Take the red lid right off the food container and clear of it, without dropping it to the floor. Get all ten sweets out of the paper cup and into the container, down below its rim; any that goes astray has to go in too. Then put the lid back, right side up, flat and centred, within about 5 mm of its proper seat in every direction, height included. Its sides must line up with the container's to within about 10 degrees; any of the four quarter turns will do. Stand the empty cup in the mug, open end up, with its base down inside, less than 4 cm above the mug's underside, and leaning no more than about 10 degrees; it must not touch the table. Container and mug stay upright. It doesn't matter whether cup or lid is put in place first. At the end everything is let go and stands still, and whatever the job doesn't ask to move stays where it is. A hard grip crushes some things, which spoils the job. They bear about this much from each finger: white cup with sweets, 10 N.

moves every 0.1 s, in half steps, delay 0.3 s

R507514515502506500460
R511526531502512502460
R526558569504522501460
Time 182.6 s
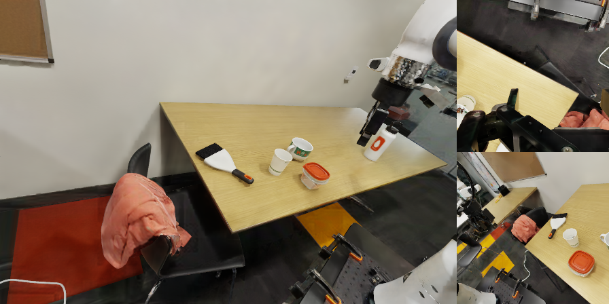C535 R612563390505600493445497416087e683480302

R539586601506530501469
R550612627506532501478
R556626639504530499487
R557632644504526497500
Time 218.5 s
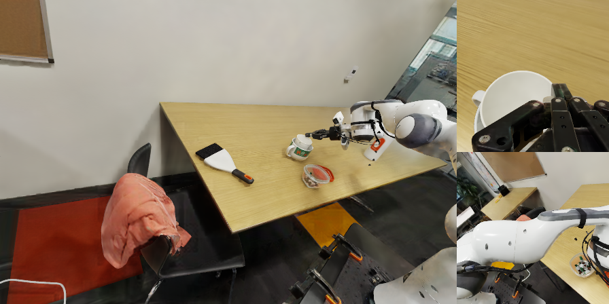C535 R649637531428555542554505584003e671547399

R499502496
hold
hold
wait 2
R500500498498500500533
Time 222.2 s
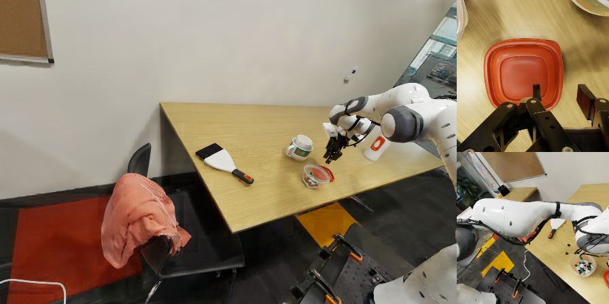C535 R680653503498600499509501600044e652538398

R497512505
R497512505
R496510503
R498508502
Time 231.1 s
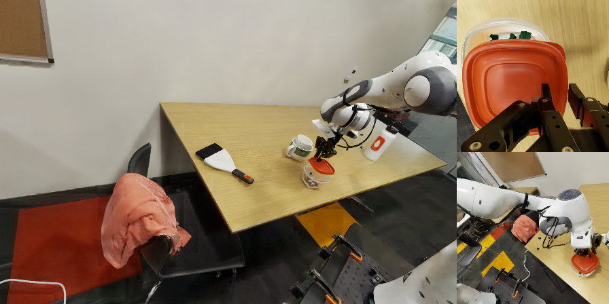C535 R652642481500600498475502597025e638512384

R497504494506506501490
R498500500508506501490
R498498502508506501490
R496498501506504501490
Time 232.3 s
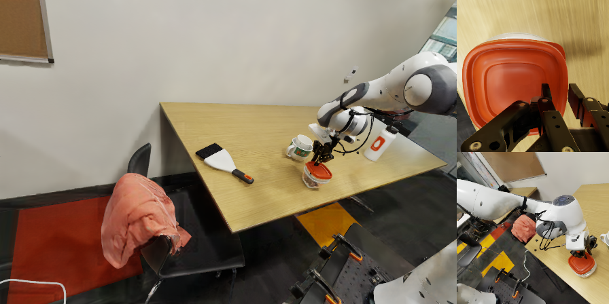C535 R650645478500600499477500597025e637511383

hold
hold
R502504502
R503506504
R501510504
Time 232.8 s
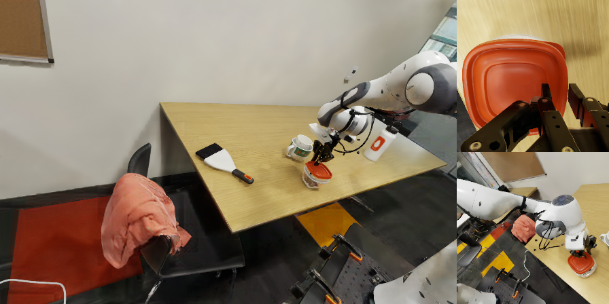C535 R650645478499600499477500597025e637510382

R501516504
R501520506
R503524506
R505526507
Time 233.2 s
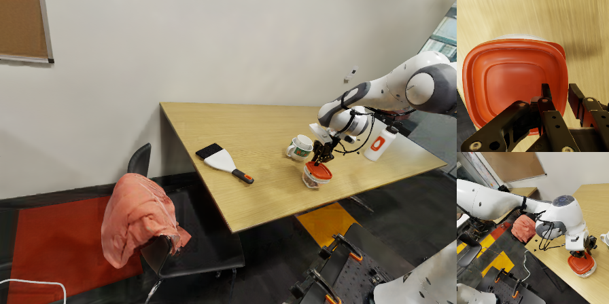C535 R650645477499600499477500597025e637510383

R505524507
R505520507
R504516510
R504514510
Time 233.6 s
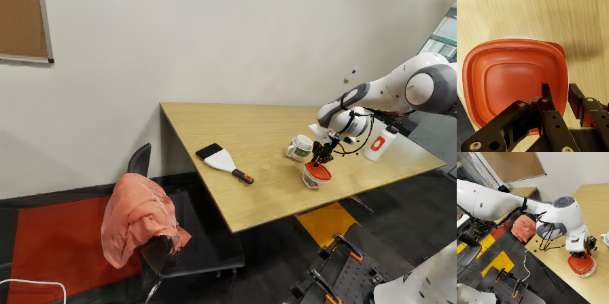C535 R650647477499600499478500597025e637511383

R504514510
R504514510
R503514508
R501512508
R501512504
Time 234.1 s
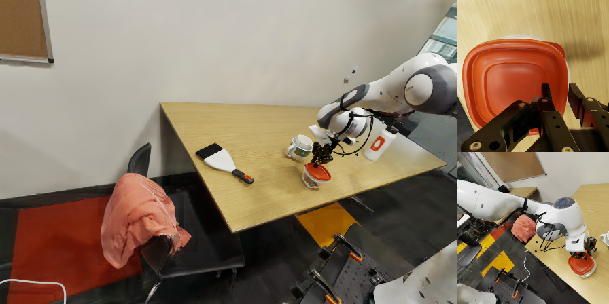C535 R650647477499600500478500598025e637511384

R502510502
R501502504
R500494502
R502496500
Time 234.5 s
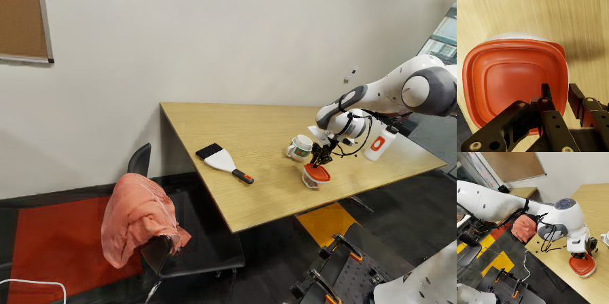C535 R650649478499600499477501597025e637513384

R502496498
R502496498
R502496498
R502496498
R502496498
R502496498
R502496498
R500496498
R500496498
R500496498
R500496498
R498494498
R497490496
R497490496500500500514
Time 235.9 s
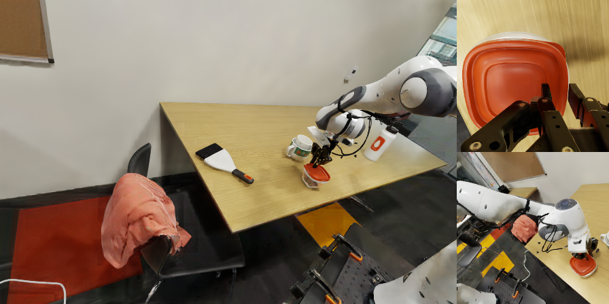C535 R650649479500600500477500597025e637513385

R497488496500500500510
R497488496500500500510
R495488497
R495484495
R495480495
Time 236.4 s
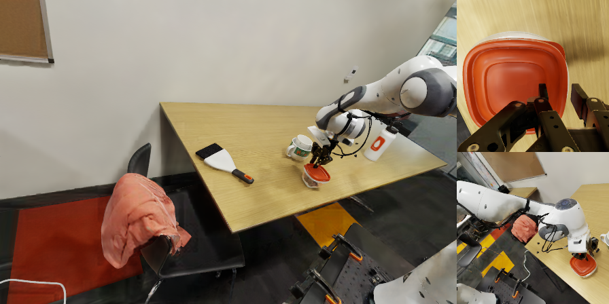C535 R651648479500600500477500597035e637513384

R495458493
R497436492
R496408487498500500540
R497390480498500498540
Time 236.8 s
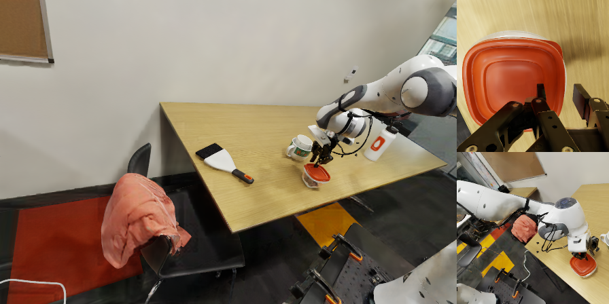C535 R650647479500600500477500597035e637512383

R498384466498500498540
R500386451498502498540
R501412447498504498532
R501434447498504498523
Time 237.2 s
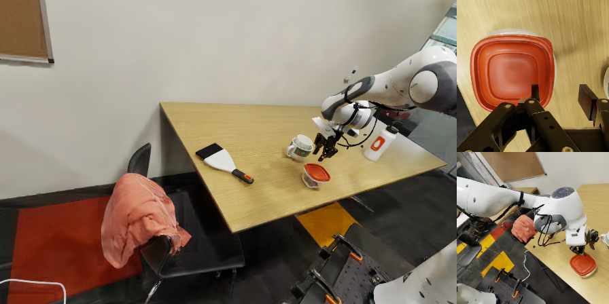C535 R650633481499600501475499597055e638506379

R501464455497504496514
R500484465497504496505
R502496473497504494500
R503500479497504494500
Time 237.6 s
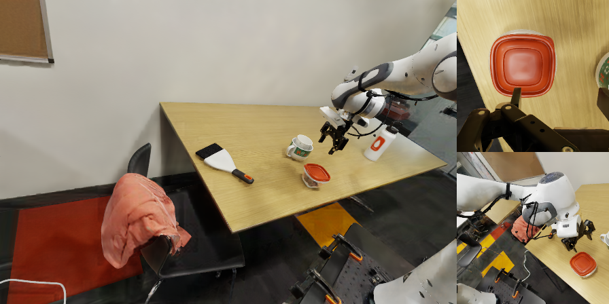C535 R650622477498600501475499597087e639499373

R503498483499504494500
R502496486499504496500
R500494488
R499494492
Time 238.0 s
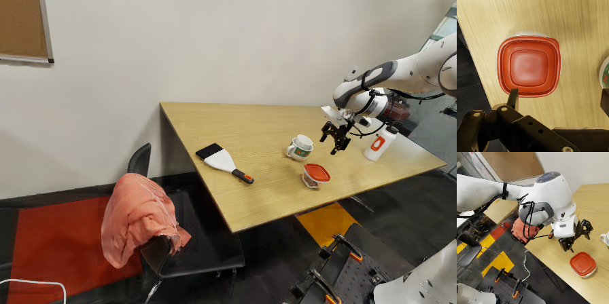C535 R650622475498600500475500597087e640497371

R502496498
R502498500
hold
R501502504
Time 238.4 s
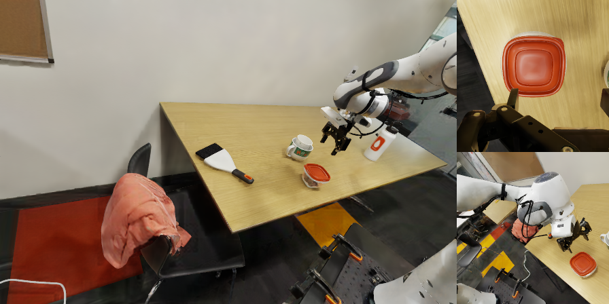C535 R650621473499600499477501597087e640496371

R501502506
R501502506
R501502506
R501502504
R501504504
R500504502
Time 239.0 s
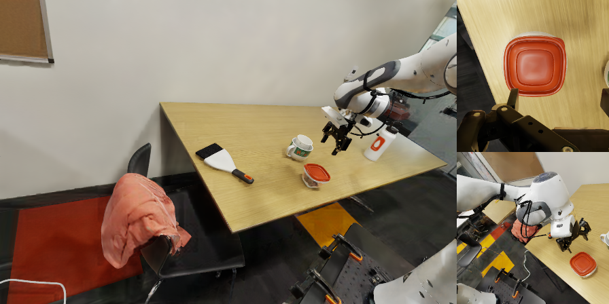C535 R650621473499600500477500597087e640496370

R500504502
hold
hold
hold
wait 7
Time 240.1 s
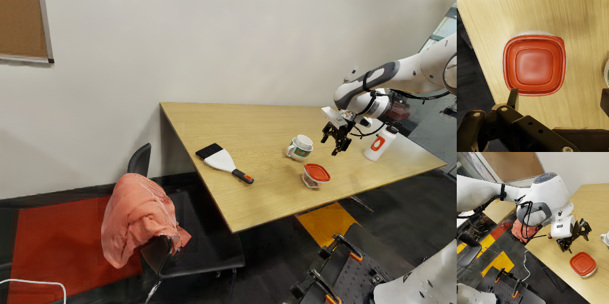C535 R651621473500600500477500597087e640496370

done
